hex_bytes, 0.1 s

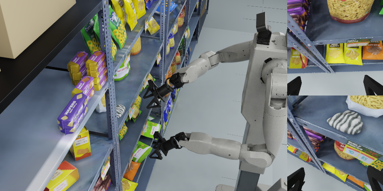R 18 1222 1605, -80 57 -17, -20 0 98, 89. L 56 1519 1507, -77 62 14, 28 14 95, 89. Base. Camera 1294, 0 59 81, 100 0 0

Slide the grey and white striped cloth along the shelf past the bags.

8008008008008008000258008008008008008000378398177FD
